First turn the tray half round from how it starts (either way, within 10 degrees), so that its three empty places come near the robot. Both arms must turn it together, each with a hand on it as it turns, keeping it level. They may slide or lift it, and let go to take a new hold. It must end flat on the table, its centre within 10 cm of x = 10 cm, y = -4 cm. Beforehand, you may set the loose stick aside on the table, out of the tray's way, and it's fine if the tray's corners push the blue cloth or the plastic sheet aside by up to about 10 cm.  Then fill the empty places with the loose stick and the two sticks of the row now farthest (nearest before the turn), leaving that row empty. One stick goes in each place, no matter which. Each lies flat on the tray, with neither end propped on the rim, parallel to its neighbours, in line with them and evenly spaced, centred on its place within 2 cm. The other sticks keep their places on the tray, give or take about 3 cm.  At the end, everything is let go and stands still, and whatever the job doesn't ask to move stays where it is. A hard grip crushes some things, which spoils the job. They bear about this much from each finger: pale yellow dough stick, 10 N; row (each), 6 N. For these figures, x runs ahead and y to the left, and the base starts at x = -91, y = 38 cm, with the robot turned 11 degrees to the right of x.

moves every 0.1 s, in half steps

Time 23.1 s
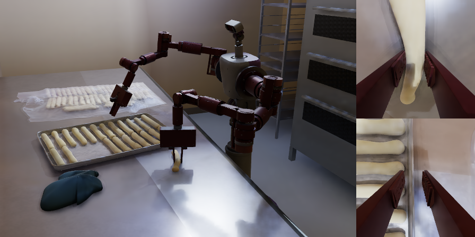C520 R400678756456587479452496588026e472598853 L497692630501600499600499503025e560617566 E500528

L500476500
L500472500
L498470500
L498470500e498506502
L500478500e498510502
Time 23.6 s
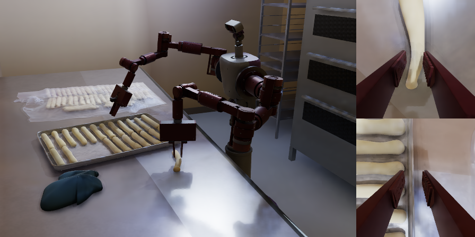C520 R400678756456587479452496588026e472598853 L497684630500600499600500504025e560616566 E500528

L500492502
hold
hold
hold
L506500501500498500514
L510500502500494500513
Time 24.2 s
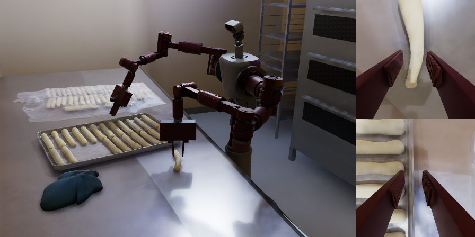C520 R400678756456587479452496588026e472598853 L498684631501600499600499505036e560617566 E500528

L506506501
L502512500
L500510500
L500508500e500520500
L500510500e500524500
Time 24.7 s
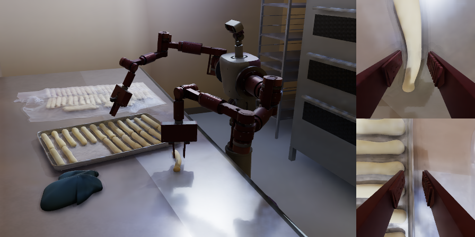C520 R400678756456587479452496588026e472598853 L499686631501600499600499506038e560619566 E500528

L500512500
L500510500
L500508500
L500506500
L500506500
